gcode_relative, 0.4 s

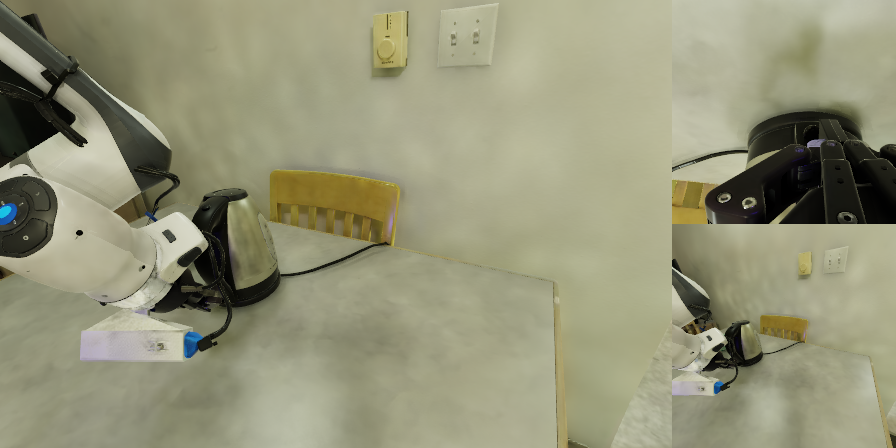R 550 -27 75, 55 25 -80, -40 91 1, 1. Camera 278 -465 443, 77 46 -45, 48 -87 -7

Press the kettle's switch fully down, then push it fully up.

G91 G1 X9.1 Y4.1 Z-11.3 A0.0 B-0.1 C0.1 S0.4
